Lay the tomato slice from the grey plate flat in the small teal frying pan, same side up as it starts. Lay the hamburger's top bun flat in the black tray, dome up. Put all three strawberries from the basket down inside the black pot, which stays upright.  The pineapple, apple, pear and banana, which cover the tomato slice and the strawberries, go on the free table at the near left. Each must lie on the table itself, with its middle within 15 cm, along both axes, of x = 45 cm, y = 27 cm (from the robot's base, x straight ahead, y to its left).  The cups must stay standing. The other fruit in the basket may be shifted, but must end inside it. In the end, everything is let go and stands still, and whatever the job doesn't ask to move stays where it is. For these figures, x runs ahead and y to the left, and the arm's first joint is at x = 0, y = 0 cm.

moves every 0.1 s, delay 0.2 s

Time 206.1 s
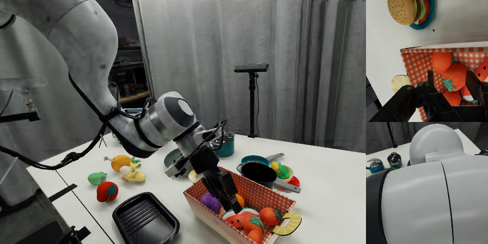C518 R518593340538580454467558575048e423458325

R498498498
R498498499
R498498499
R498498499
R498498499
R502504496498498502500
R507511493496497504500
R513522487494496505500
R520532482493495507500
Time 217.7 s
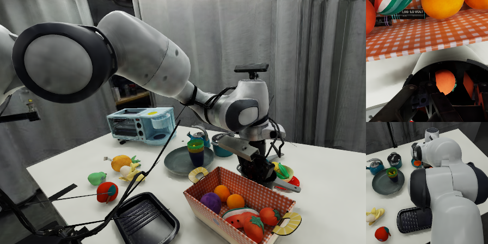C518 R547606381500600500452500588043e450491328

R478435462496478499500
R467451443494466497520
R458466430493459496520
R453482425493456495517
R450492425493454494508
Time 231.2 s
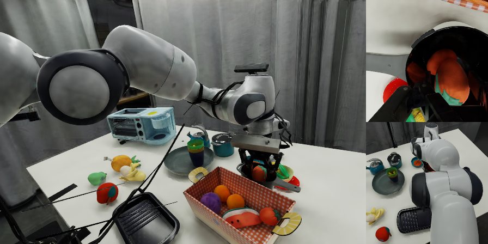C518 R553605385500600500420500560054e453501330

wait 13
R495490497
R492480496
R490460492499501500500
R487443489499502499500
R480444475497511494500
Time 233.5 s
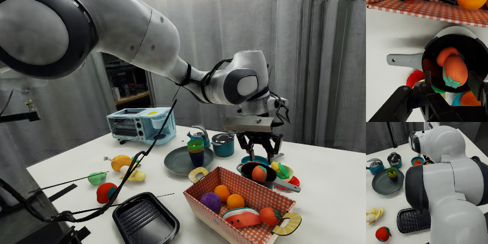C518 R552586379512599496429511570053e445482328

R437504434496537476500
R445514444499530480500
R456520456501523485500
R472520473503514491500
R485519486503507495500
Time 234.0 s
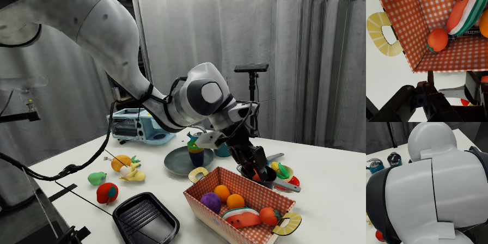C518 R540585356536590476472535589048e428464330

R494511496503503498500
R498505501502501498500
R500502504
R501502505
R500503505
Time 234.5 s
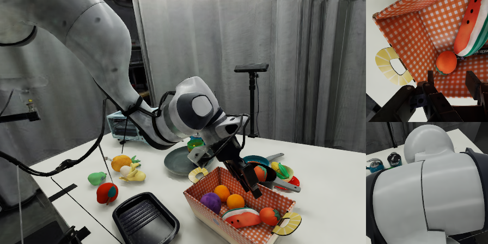C518 R535590350538588473482536592048e425462331

R500503505
R500503504
R500502503
R500502502
hold
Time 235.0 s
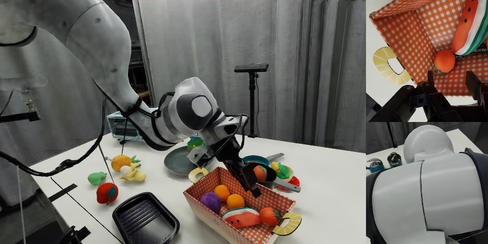C518 R535591351539588474482535592048e425463331

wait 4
R506506499500497501500
R510512498500495502500
R516524495499492503500
R522533493499491504500
R524536493500493503500
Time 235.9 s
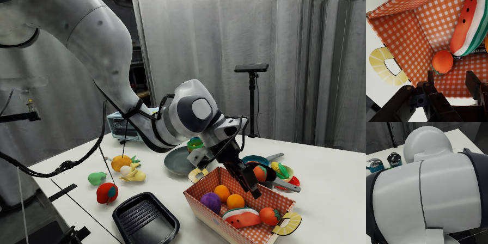C518 R535592351540588475480535592048e426464332

R524535495500496503500
R521531497501498502500
R518526500
R516522502
R515520502
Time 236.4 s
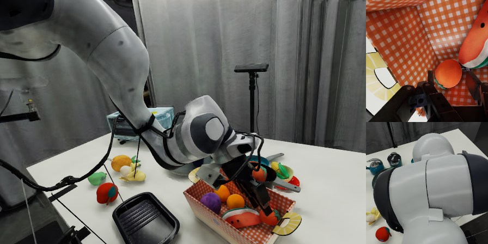C518 R540604347539589476474536590048e433471333

R511515501
R508512499
R506508500
R505504501
R505502502
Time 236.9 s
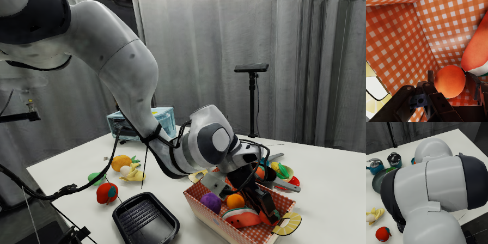C518 R542609346540589476474536590048e437475335

R505501503
R505501503
R505502502
R504502502
R503502501
R501502501
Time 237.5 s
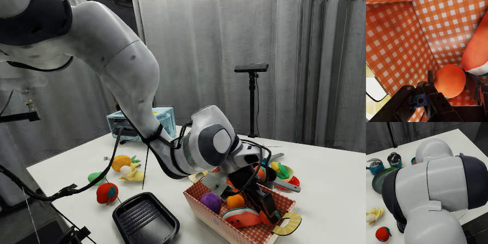C518 R543610346539589477474535590048e437476334

hold
hold
hold
hold
hold
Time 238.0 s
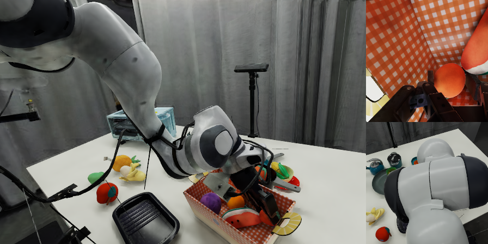C518 R544610346539590478473534590048e438477334

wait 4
R500499499499500500460
R500500498499500500460
R500500498499500500460
R500500499499500500465
R500500499499500500467
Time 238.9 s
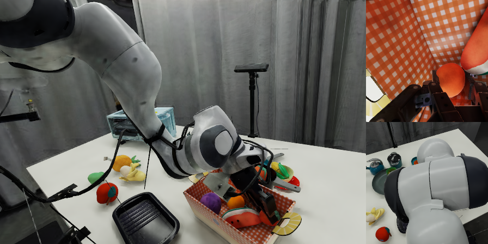C518 R544610346539590478473534590035e438477334

R500500499499500500467
R500500499499500500467
hold
R495492498
R490484496
R484467497
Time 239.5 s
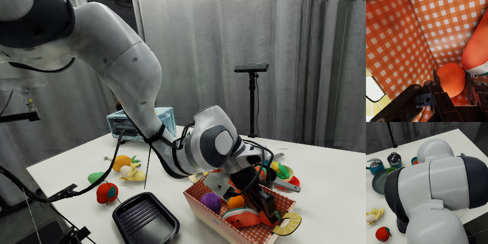C518 R544610346538590478473534590034e438476334

R477450497
R470431500502503501490
R464418502503506502490
R471422515509517506490
R480433528514527509490
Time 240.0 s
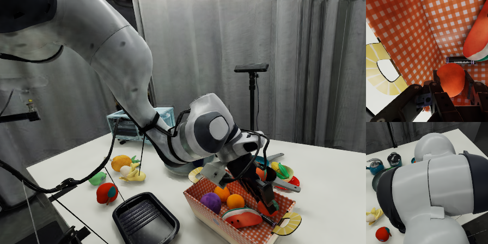C518 R542599347539589476475535590034e433470332

R494456540518534511490
R510476547518537512490
R524494547518539511490
R534505546518541511490
R542515548517541510490
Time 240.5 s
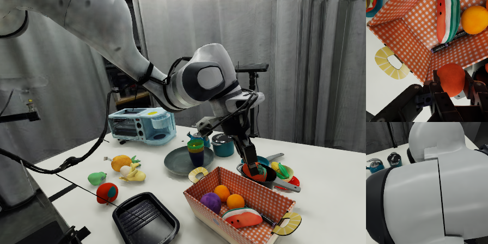C518 R537577358520596482505518598034e427462327

R546519549516540510490
R544522545512532507490
R541523541509525505490
R532523528505516503490
R524521519503511501490
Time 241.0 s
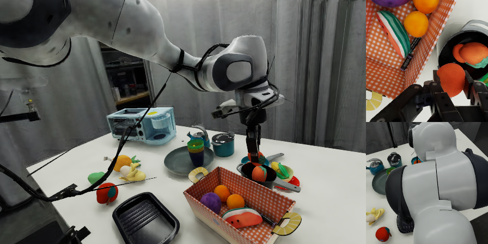C518 R546579375501600496546503589034e439476332

R518513509502507500490
R513506504501506500490
R510500500501505500490
R509498499502505500490
R508498498502504500490
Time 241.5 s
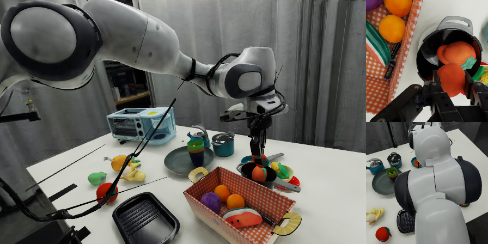C518 R551586381499600498553502585033e445488335

R507500498502504500490
R506501498501503500490
R504502499
R502501500
R500501501
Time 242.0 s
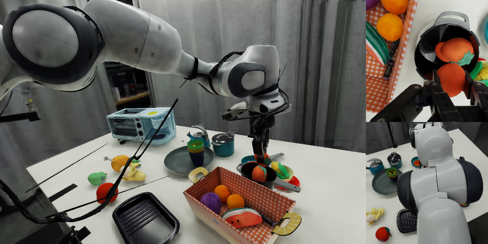C518 R553585380499600500556501583033e447489334

hold
hold
hold
hold
hold
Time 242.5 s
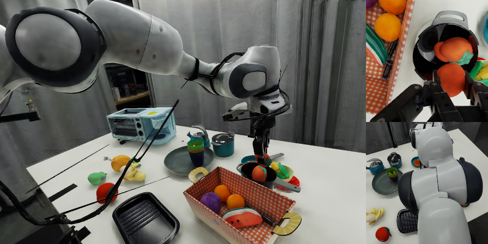C518 R554586381499600500556500583033e447490334

R497504498497513499490
R495509496495525499490
R494512495493536498490
R493514494491541498490
R493515494490544498490
R494514495490545498490
R497519495491540497490
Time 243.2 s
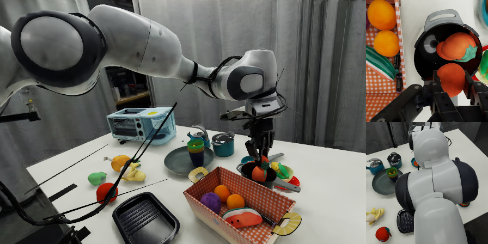C518 R552589380499600495582504557033e446492336

R500524496493534497490
R502529496495522498490
R503532496497512498490
R504530496498506498490
R505526498499503498490
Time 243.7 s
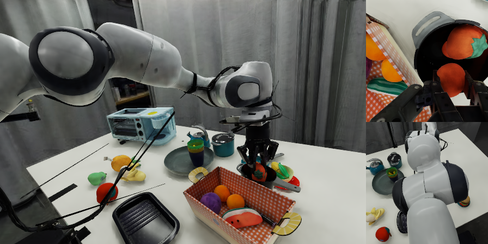C518 R549597378495599487598507517033e446497340

R508517500
R509510501500500497490
R509505501501500497490
R509503501501500497490
R509502500501500497514
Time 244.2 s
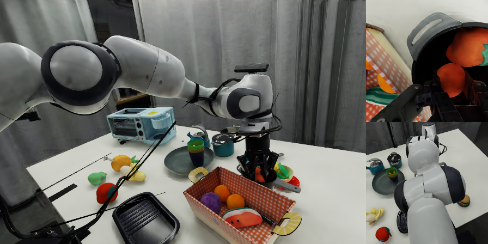C518 R548604377494599485599509514033e447502341

R509502500501500497511
R508502500501500497511
R507502500501500497505
R504501500
hold
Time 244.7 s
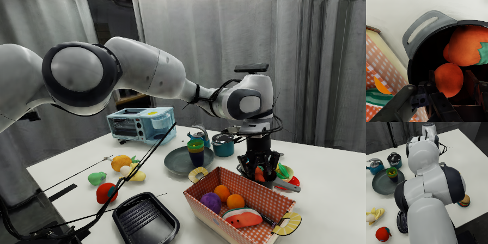C518 R550605377495599486599507513044e448503341

hold
hold
R498500500
R498500500
R498500499
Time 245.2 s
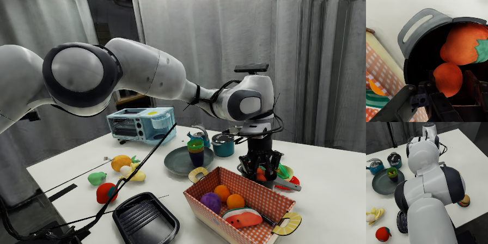C518 R551605377497599486599505513044e448503341

R498500499
R498500499
hold
hold
hold
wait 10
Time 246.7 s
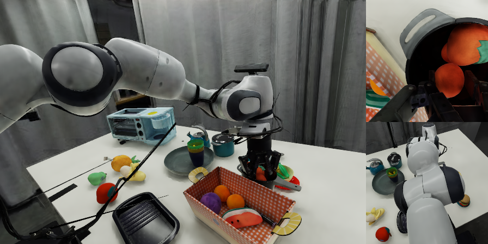C518 R551605377497599486599505514044e447503341

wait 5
R499490500
R498480499
R496460498500498500500
R493443495499497501500
R482445473500486502540
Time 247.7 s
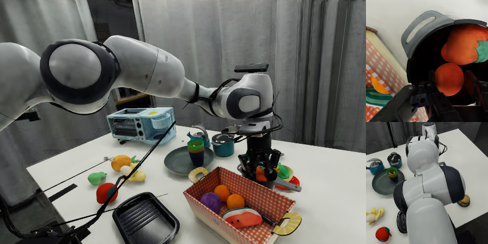C518 R551603378497599487599505514044e447500341

R479460469499485503540
R469470447499475504540
R465484435499466503532
R461491427500457502523
R458495426501453503515
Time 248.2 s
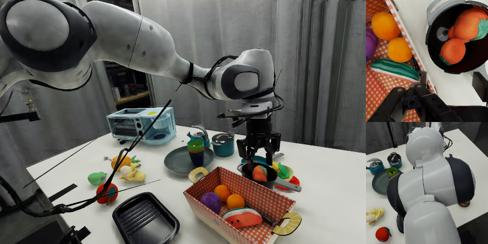C518 R548587370498599489595505532068e441485338

R457495429502451503506
R459495434503450503500
R462494439503449502500
R465493440503449502500
R467493440503448502500
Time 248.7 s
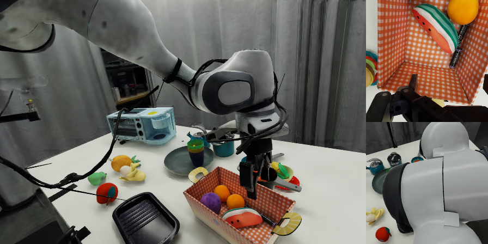C518 R536587345500600491562507579087e433466326

R469494438503448501500
R470495435503448501500
R471499433503452500500
R471502432502455500500
R476507442502464500500
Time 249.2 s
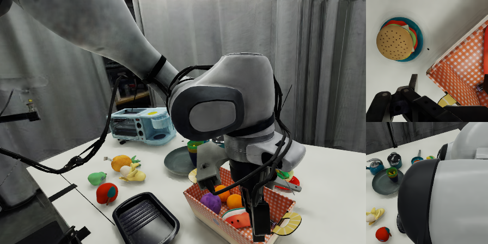C518 R523588322499600497502503600087e426456312

R482511452502472499500
R492513471501483499500
R500513486501491498500
R506508497501496498500
R511503501
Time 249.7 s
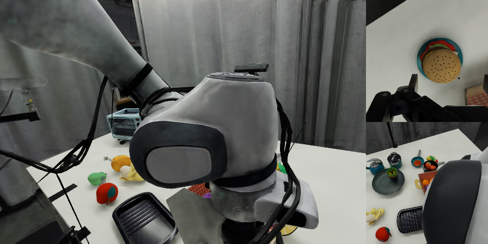C518 R512593301498600499464500593087e423452304

R513501500
R515500499
R515499498
R514499498
R513500498
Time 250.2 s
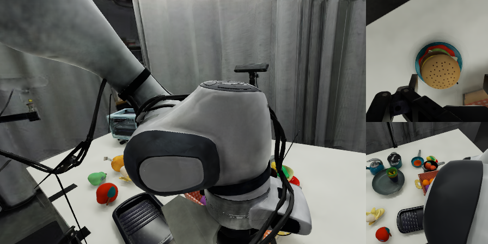C518 R510595301498600500462500592087e423452303

R512500498
R509501499
R506502500
R502502501
hold
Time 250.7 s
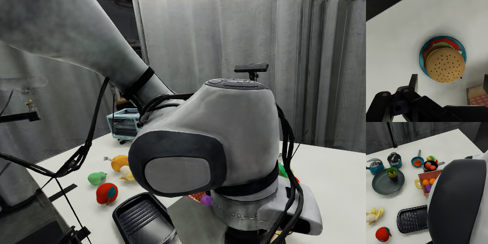C518 R514594301500600500462500592087e424453303

hold
R498498500
R498498500
R498498500
R498498500
R498498500
R498498500
R498498500
R499505501
R499512502
R500519502
R501527503
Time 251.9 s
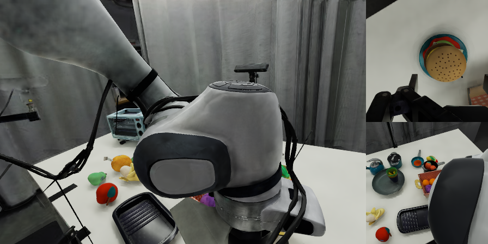C518 R514595301500600500462500592087e426454303

R503530502
R505531501
R506529500
R507526499
R506520498
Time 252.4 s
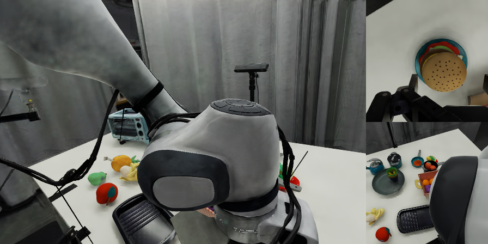C518 R513602302498600500462499593087e429456304

R505515497
R505510498
R505507499
R505505500
R505505500
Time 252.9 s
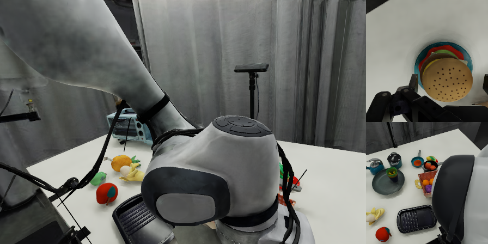C518 R513607301498600500462499593087e433459305

R505505500
R504505499
R503504499
R502503499
hold
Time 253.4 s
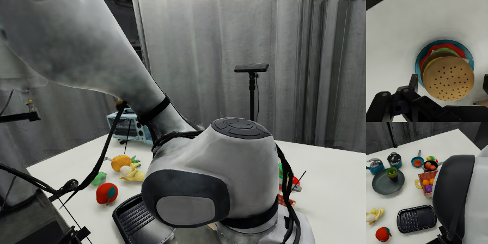C518 R513608301499600500462500592087e433459305

hold
hold
hold
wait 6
R499499500500500500460
R499499500500500500460
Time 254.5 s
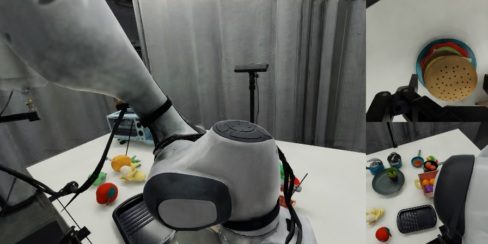C518 R514608301500600500462500592087e434460305

R499499500500500500460
R499499500500500500460
R499499500500500500460
R498500500500500501460
R498500500500500501460
